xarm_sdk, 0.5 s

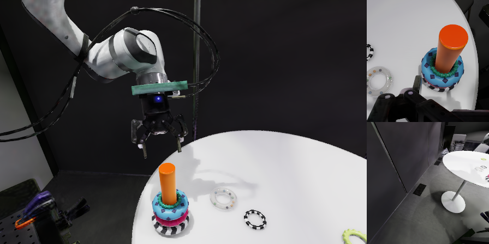R 470 -119 182, -31 -56 -77, -87 50 -2, 87. Camera 205 -488 536, 59 64 -49, 73 -68 -1
arm.set_servo_cartesian([470.5, -119.2, 181.7, -178.8, -39.8, -120.6])
arm.set_gripper_position(845)

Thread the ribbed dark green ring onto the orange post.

arm.set_servo_cartesian([474.4, -115.9, 179.3, -180.6, -40.1, -119.4])
arm.set_gripper_position(850)
